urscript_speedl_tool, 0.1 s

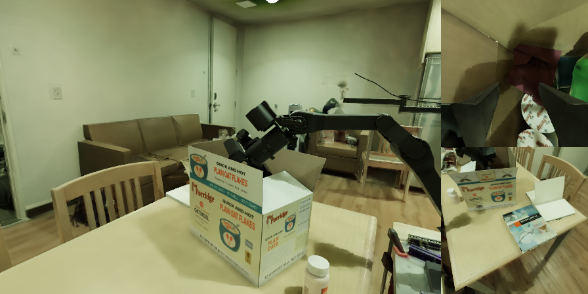R 33 244 672, -72 69 13, 63 55 55, 53. Camera 448, 1 23 97, 100 -2 0

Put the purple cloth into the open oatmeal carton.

speedl(in_tool([0.000, 0.000, 0.000, 0.00, 0.00, 0.00]), a=5)
rq_move(101)
